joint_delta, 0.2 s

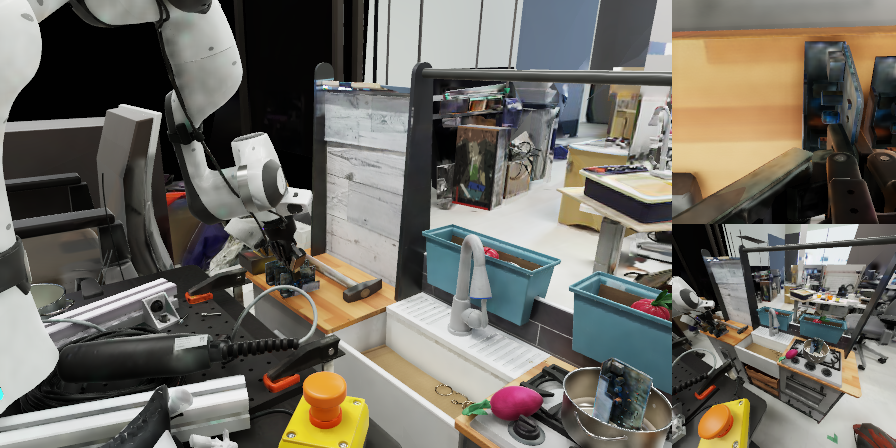R joints 40 61 -10 -102 -19 176 52, 561 350 47, 29 2 -96, -6 100 1, 5. Camera 70 -558 512, 53 79 -31, 83 -56 0

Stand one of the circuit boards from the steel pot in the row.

R509514489524499498502495
